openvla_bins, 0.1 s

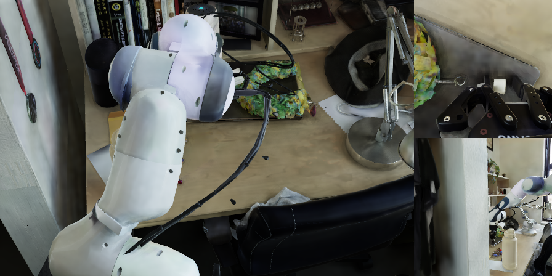R -11 -95 1572, 1 65 76, -91 32 -26, 44. Camera 1175, -1 -64 -77

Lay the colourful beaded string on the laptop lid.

128 128 128 128 128 128 126
